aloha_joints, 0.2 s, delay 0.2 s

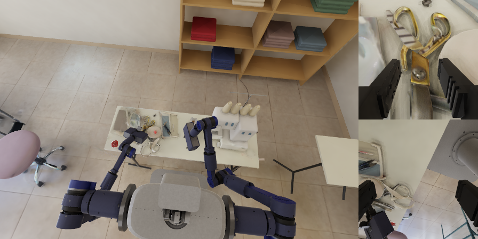R joints -67 116 69 -101 -5 128 97, 394 -21 241, 0 19 -98, -94 -33 -7, 67. L joints 85 89 -71 -95 0 51 -5, 525 324 50, 73 -22 -65, -27 -96 2, 31. Camera 19 9 1312, 44 3 -90, 11 -99 2
[1.476, 1.547, -1.239, -1.664, 0.000, 0.890, -0.090, 0.38, -1.161, 2.028, 1.198, -1.767, -0.092, 2.227, 1.688, 0.81]

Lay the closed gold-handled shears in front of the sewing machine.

[1.482, 1.541, -1.238, -1.646, -0.008, 0.835, -0.079, 0.38, -1.161, 2.028, 1.198, -1.767, -0.092, 2.227, 1.688, 0.80]
